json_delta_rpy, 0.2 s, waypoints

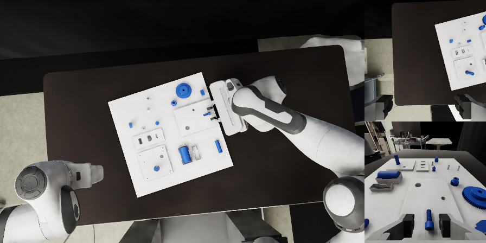R 547 -104 50, -17 76 -62, 98 22 0, 32. L 380 350 292, 2 1 -100, -3 -100 -2, 78. Camera 402 23 1285, 10 -1 -99, -10 -99 0

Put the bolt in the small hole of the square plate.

{"right": {"position": {"x": 2.8, "y": 4.7, "z": -12.0}, "rotation": {"roll": 0.4, "pitch": -0.3, "yaw": -0.5}}, "left": {"position": {"x": -0.1, "y": 0.0, "z": 0.0}}}
